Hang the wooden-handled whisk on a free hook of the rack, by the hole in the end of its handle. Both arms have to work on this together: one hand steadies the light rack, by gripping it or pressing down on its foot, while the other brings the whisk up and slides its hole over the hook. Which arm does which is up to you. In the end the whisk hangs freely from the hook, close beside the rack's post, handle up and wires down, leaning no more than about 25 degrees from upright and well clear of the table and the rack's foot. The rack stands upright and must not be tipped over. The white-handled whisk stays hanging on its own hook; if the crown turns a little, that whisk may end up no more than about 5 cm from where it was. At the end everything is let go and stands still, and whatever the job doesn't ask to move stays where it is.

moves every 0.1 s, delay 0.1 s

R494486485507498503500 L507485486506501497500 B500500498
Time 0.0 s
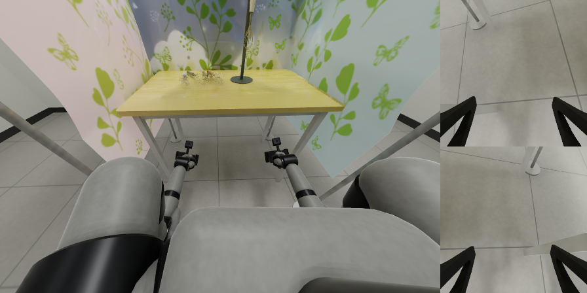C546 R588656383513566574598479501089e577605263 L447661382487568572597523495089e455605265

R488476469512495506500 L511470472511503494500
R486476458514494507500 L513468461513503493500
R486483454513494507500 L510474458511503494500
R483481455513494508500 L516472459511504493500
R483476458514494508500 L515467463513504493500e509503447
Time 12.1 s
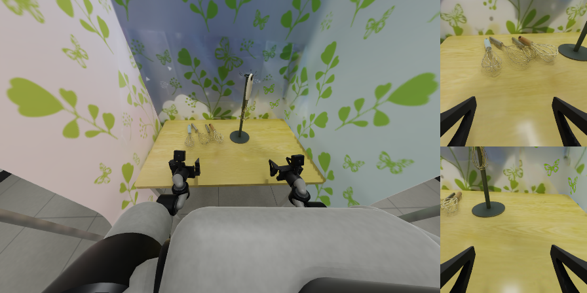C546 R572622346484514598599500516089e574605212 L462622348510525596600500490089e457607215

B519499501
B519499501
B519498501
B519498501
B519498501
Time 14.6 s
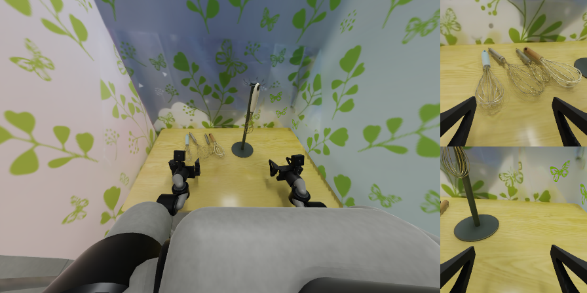C546 R572622346484514598599500516089e574605212 L462622348510525596600500490089e457607215

B519499501
B519499501
B519499501
B519499501
B519499501
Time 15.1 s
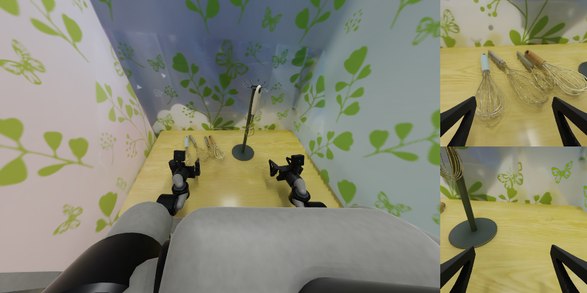C546 R572622346484514598599500516089e574605212 L462622348510525596600500490089e457607215

B519499501
B519499501
B519499502
B519499502
B519499501
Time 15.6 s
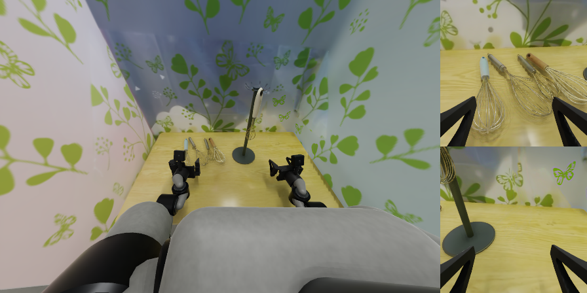C546 R572622346484514598599500516089e574605211 L462622348510525596600500490089e457607215

B519499501
B514499501
B509499501
hold
hold
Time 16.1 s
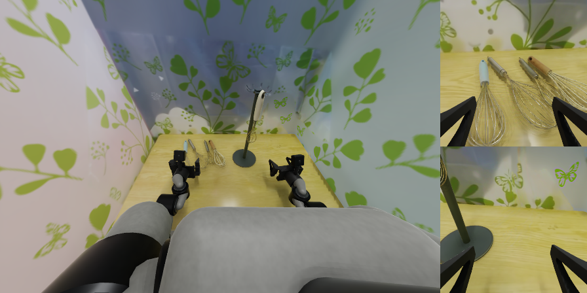C546 R572622346484514598599500516089e574605212 L462622348510525596600500490089e457607216

hold
hold
R486503506501493500491 L506501510494498499494
R473508513502486500491 L513504520488495497494
R477507511502488500495 L513498519492497497500e499507530
R479506511502489499491 L509497520492496497493e506507532
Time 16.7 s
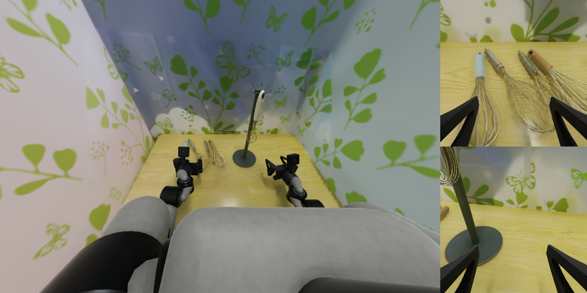C546 R567624349475512596597501525080e577606215 L466624352507534594600497494083e457609222

R470508514502485500491e518498524 L510507522487494497493
R477507511501488500495e517497520 L512502519491496496500
R479504511502488500490 L510497520492495497493e528507534
R471508513502484501490 L513505521487494496493e539506542
R478508510501488500494 L513502519491495496500
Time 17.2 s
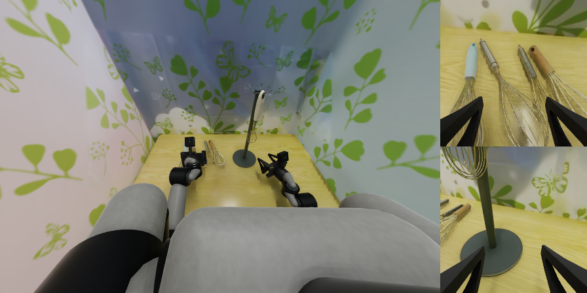C546 R555628355455509589589501545063e583606225 L471627360502552585600492503071e464612238

R480504512503489499490 L509496521493495497494
R471506513503484500490 L512504522487494497494
R478507511501488500495 L513502518490496497500e535494534
R492498506502496500500 L514495522492496496493e536489537
R496497501 L517503523487494494493
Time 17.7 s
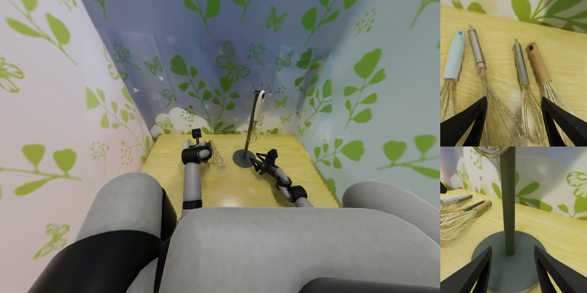C546 R546632360439507579579500561050e584607236 L476629370497567574598489514062e480611257

R495499498 L518503527486494495489
R495500498 L513497525490494497493
R496500498 L512499519491495497500e530476533
R496500498 L507500510494497498500e524483519
R497500499 L509499509496498497493
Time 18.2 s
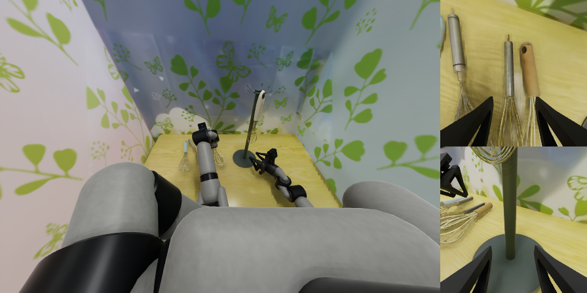C546 R545631361438506578579500562050e584607236 L483631380496580559596486525049e494602275

R498499499 L507501508495498498493
L507502507494498498500
L506498508496499499500
L505499507496499499500e516482513
L504501505496498500500e518481512
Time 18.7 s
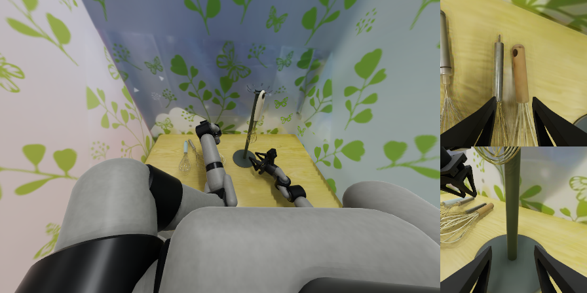C546 R544631360438506578578500562050e584607236 L485632384496585553595486529042e500596282

L509499506496499498500
L508498506497500498500
L501498503
hold
hold
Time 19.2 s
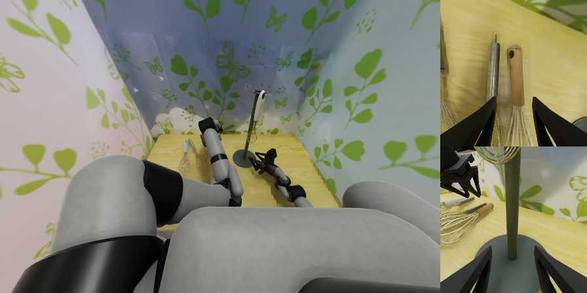C546 R544631360438506578578500562050e583607237 L487632386497587549594485531042e504590287

hold
R491501508 L501511507499498501494
R485503515 L502520513500497500494
R483502518 L503520513500497500500
R492498513 L502508510
R494498510 L502504509
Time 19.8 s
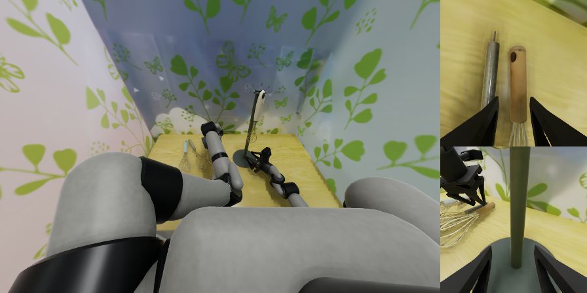C546 R539633364437507577577500563050e581608241 L487641389495588548593486535036e504588289

R493499509 L500505509
R493499509 L500508506
R496498509 L501506506
R497499508 L500504506
R497499507 L499504505
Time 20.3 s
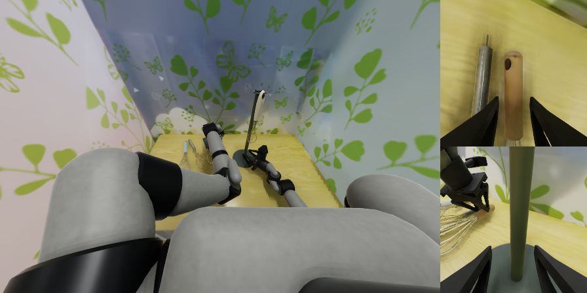C546 R536634368436506577577499564050e579608245 L488644392495588548593486535036e503585292

R497499506 L500504505
R497499506 L500505505
R497499505 L500503505
R499499504500501500460 L500500503501500500464e501494503
R500499503500501500460 L500498502501500500464
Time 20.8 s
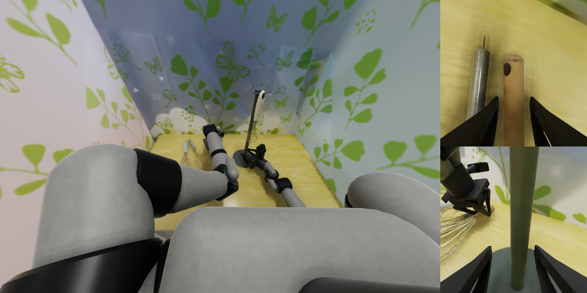C546 R535634370436506577577499564043e578609247 L488647394494588548593487535030e501584294

R500499502500501500464 L501498501500500499478
R500499501500501500483 L500498501500500499478
R500499501500501500483 L501498501500500499478
R500499501500501500483 L501498501
hold
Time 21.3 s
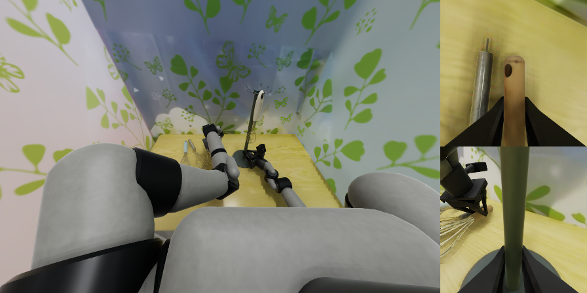C546 R535634370437506577577499563018e578609247 L487647394494588548593487536023e502583294

hold
hold
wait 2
L501475499506505500490
L501451497511509500490
L498445494513509501490
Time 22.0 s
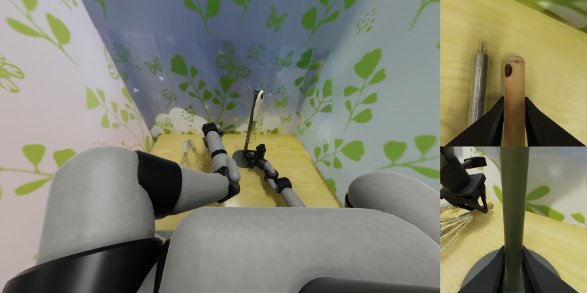C546 R535634370437506578578499563018e578609247 L489640394499585553594483529023e502586292

L498457489512510502490
L500471484511511502490
L502473484512511501490
L508470486514512500490
L508469487515512501490
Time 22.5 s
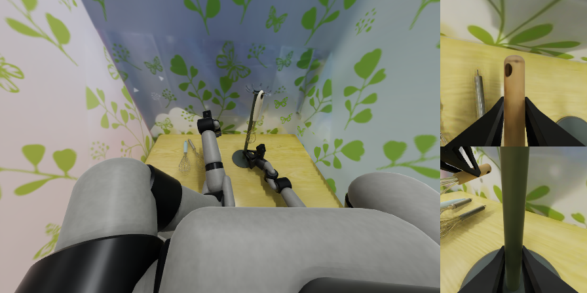C546 R535634370437506578578499563018e578609247 L491617391510569572598479505023e496598280

L508470486514513501490e470518478
L509469487515513501490e469514480
L509466488516513501490
L511467487515513500490
L510467487515513501490
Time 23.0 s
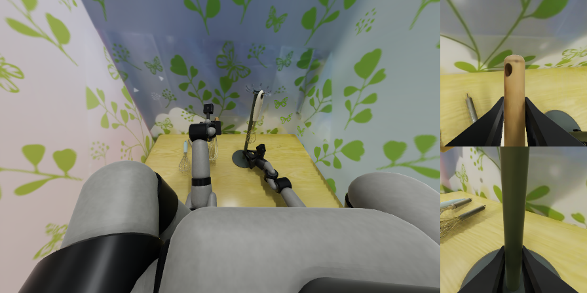C546 R535634370437506578578499563018e578609247 L496600385528548583596482478023e483606271

L512466487515513501490
L513466486515514500490
L513465486515514500490
L511466486515513501490
L508466487516512501490
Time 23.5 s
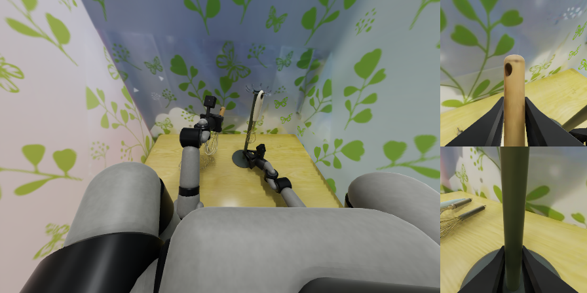C546 R535634370437506578578499563018e578609247 L502583380549525584587492452023e472609265

L510466486515513500490
L510467486515513500490e479497495
L511465486516513500490e479496497
L510464486515513501490
L511461486516513501490
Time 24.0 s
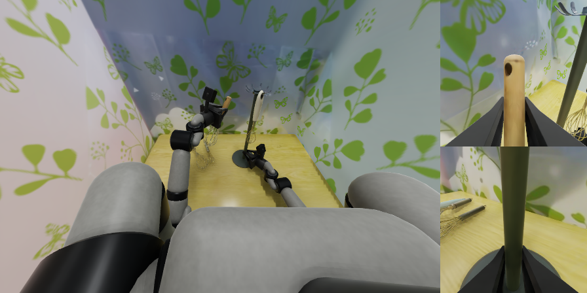C546 R535634370437506578578499563018e578609247 L507567374567504574574507433023e463608263

L511459486517513500490
L512462486516513500490
L511463487515513500490
L506479493509507500490e490493507
L501492498503502500490e491496502
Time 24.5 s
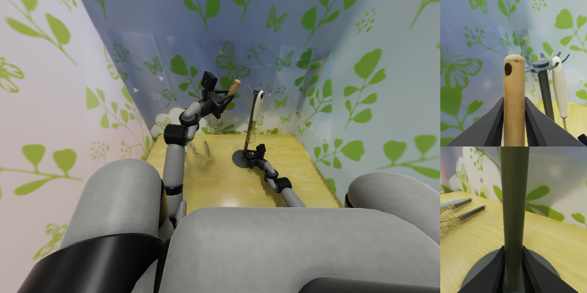C546 R535634370437506578578499563018e578609247 L512549367582486556558527423023e460607266

hold
hold
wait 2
L504501500500499500490
L506503500500498500490
L509504499500498500490
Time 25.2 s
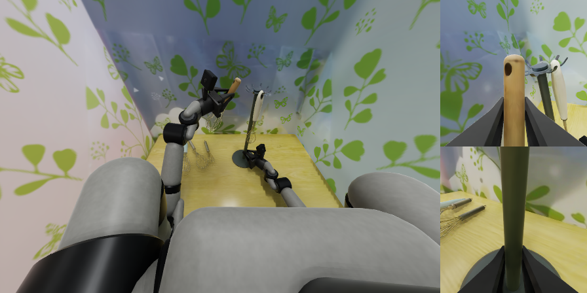C546 R535634370437506578578499563018e578609247 L513549367582486556558528423023e458606267

L507504500499498501490
L507504500499498501490e494498498
L506504500e493497498
L507503499500499500490
L505499498
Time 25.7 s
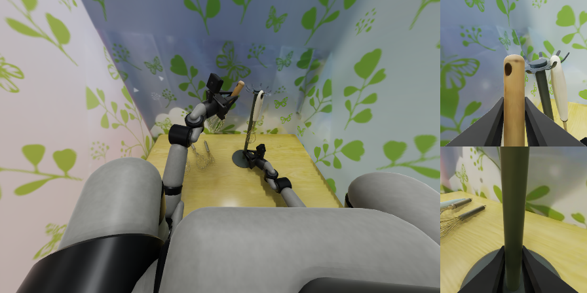C546 R535634370437506578578499563018e578609247 L516551367580487559560527425023e457606266

L502499498
hold
hold
L504501499
L508503499501499501490
L510505500
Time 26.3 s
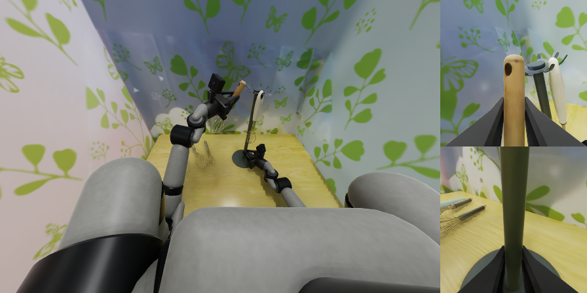C546 R535634370437506578578499563018e578609247 L518551367580486559560528425023e457606266

L508506501
L509508502500499495490
L511507502501500490490e507503493
L507507502499500493490e503501495
L505504501500500493490
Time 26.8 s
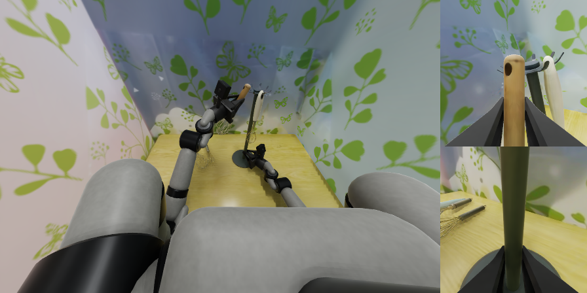C546 R535634370437506578578499563018e578609247 L522554368578480559562525426023e459607264

L507501500501500491490
L509505501500500490490
L505503501500500493490
L505500500501500492490
L506500500501500490490e507501497
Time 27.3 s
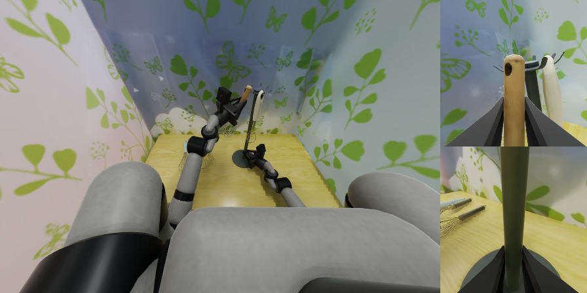C546 R535634370437506578578499563018e578609247 L525556368575470559565519426023e463608262

L508503500500501489490e508501497
L504503501500500493490
L502501500500500497490
hold
hold
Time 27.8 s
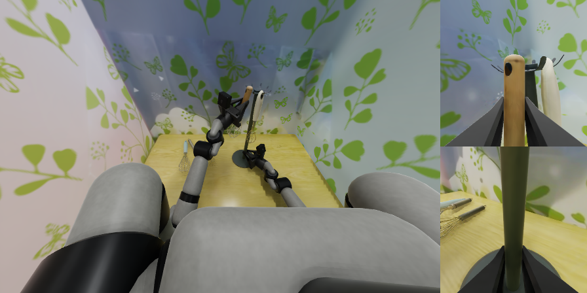C546 R535634370437506578578499563018e578609247 L527556368572461558567513426023e466609261

hold
L501499500499500499526
L501499500499500499526
L501500500500500500523
L500500500500500500505
hold
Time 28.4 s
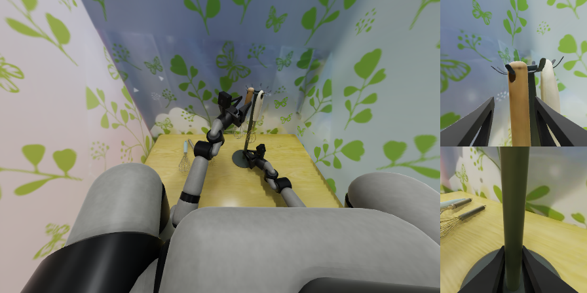C546 R535634370437506578578499563018e578609247 L527556368571461558567512426047e466609261

hold
hold
R500499500500500500531 L493502493
R500499500500500500531 L485504487
R508498490500500500526 L478505481
R514497482500500500507 L477505480
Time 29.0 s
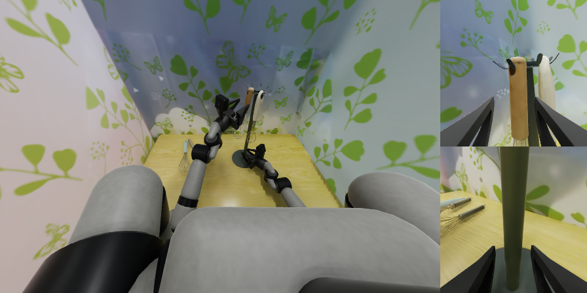C546 R535634370437506578578499563044e578609247 L523558365571461559567511427047e465610258

R513498483 L485503485
R510499485 L490500489e487498490
R509496485 L492497490e486497493
R511496486 L491497492
R508497487 L493498493
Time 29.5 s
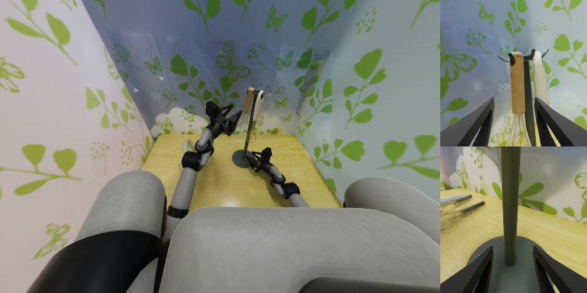C546 R542634364439507579579498562047e582608240 L517561360571461558566511426047e460610250

R505496489 L494497494
R503495491 L495495494
R503495492 L495496495e489496498
R503495491 L496496495e487495498
R503495491 L495496496
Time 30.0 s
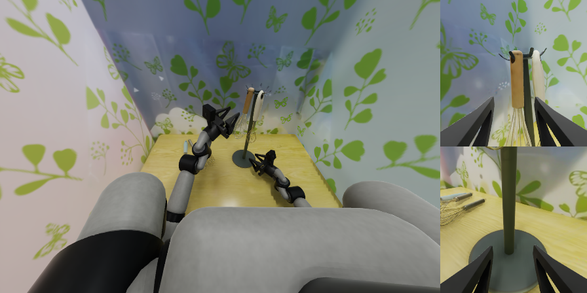C546 R545634360439508579579498561047e583607236 L515562358571461559566510426047e457610248

R502496492 L496494496
R500496495 L497493497
R498495497 L498495498
R498494498 L499494498
R498495498 L499495498
R498495498 L499495498
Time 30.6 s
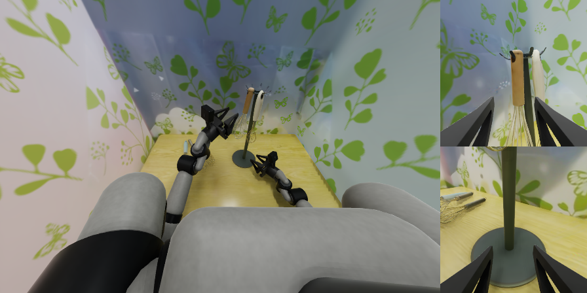C546 R546634358439508579579499562047e584606234 L514562357571461559567511426047e455610247

R499496498 L499496499
R499497499 L499496499
L500497499
hold
hold
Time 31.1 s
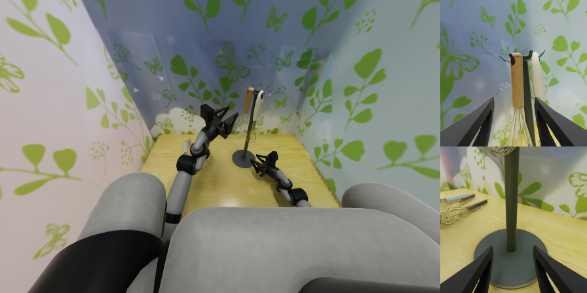C546 R546633358438507578578499562047e584606234 L513561357571461558567511426047e455610247

hold
hold
hold
hold
hold
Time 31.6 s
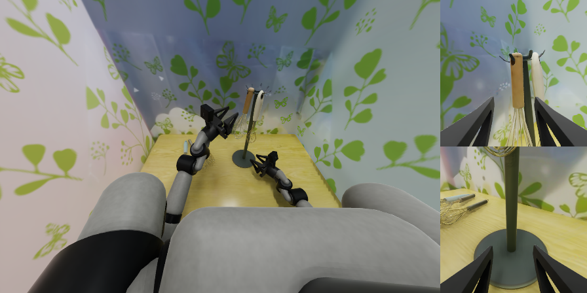C546 R546633358438507578578499562047e584606234 L513561357571461558567512426047e455610247

hold
hold
hold
hold
hold
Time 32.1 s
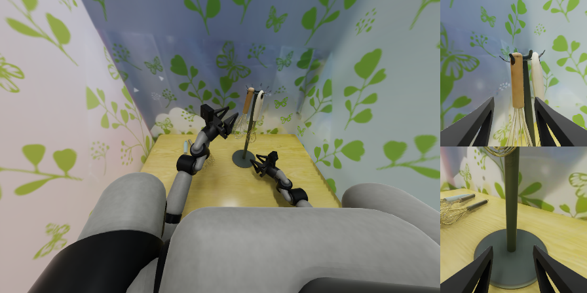C546 R546633358438507578578499562047e584606234 L513561357571461558567511426047e455610247

hold
hold
hold
hold
hold
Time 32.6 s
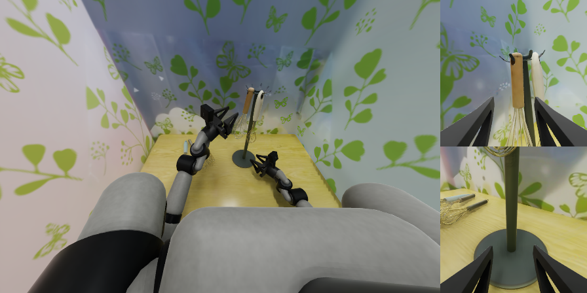C546 R546633358438507578578499562047e584606234 L513561357571461558567511426047e455610247

done
